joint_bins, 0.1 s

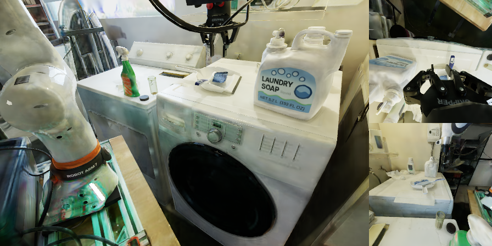R joints -7 -10 9 -120 -1 112 -26, 507 21 275, -1 -5 -100, -46 88 -4, 43. Camera 86 -484 429, 39 73 -56, 86 -51 -7

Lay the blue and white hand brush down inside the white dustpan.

128 127 127 128 129 128 126 126
